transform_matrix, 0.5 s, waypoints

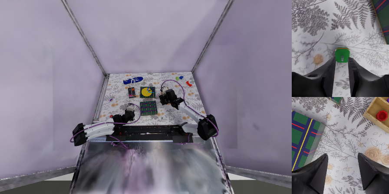R 281 -144 114, 61 36 -71, 50 -87 0, 50. L 154 169 50, 70 -20 -69, -27 -96 1, 20. Camera -169 10 958, 50 2 -86, 0 -100 -2
right matrix: 0.614 0.499 0.611 0.281 0.350 -0.867 0.356 -0.144 0.707 -0.005 -0.707 0.114; gripper: 0.050
left matrix: 0.666 -0.268 0.696 0.154 -0.177 -0.963 -0.201 0.169 0.724 0.011 -0.689 0.050; gripper: 0.020

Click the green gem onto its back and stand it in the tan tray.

right matrix: 0.614 0.498 0.612 0.281 0.349 -0.867 0.356 -0.144 0.708 -0.005 -0.706 0.115
left matrix: 0.653 -0.261 0.711 0.156 -0.167 -0.965 -0.201 0.168 0.738 0.013 -0.674 0.033
